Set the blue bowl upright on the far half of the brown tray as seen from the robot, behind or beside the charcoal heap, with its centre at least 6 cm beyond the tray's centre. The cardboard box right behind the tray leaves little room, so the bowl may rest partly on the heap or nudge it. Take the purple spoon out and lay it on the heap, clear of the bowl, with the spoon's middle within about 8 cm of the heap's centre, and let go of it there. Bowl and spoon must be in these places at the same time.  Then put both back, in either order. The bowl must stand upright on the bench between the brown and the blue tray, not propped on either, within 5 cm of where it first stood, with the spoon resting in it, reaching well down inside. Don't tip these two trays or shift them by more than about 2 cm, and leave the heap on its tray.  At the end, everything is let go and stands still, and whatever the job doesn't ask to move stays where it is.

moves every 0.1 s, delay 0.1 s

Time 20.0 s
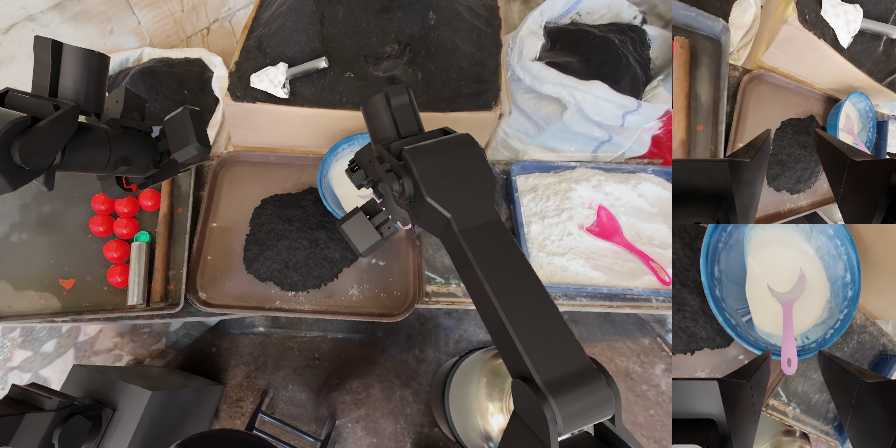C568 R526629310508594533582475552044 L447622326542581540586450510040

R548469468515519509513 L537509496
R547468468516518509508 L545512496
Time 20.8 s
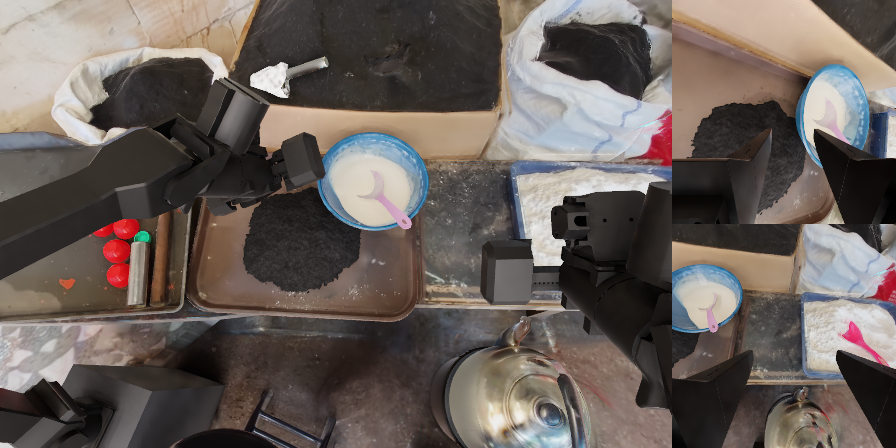C568 R564602286513575565599488495077 L483631323541582540587452510040

R536476475511514507509 L513504499
R529480480509511506500 L504502500
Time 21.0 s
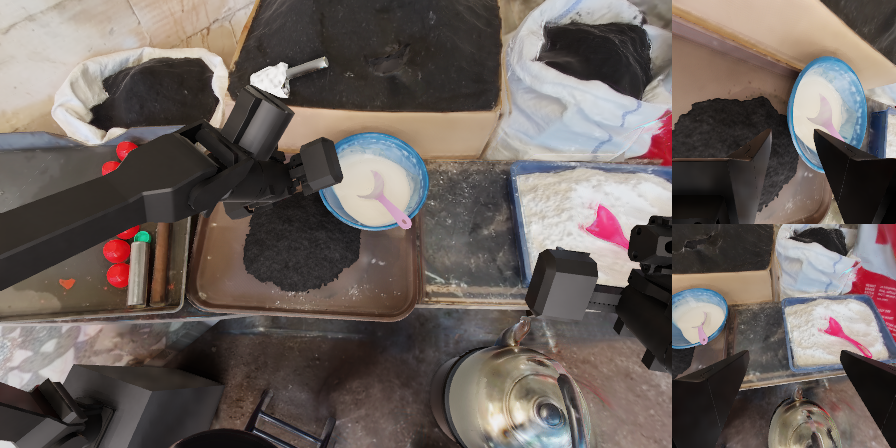C568 R575595279518569571598497479083 L488633322541582540587452509040

R514491490505505503500
R505497497
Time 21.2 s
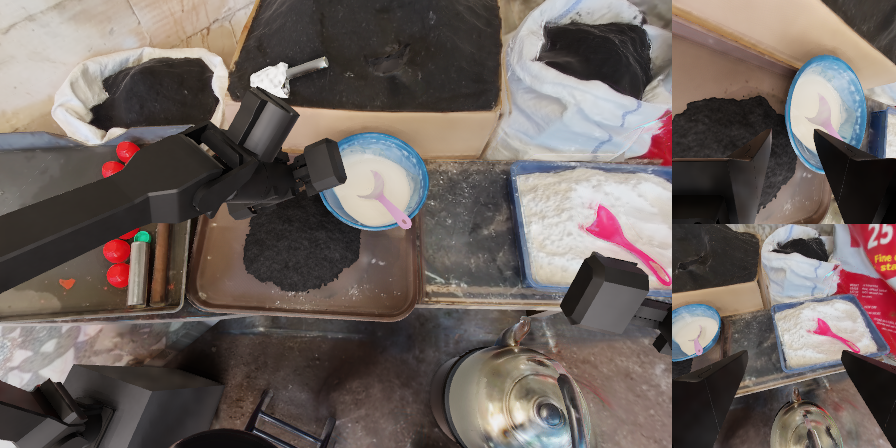C568 R578593277519567572597500475085 L488633322541582540587452510040

R499501500
hold
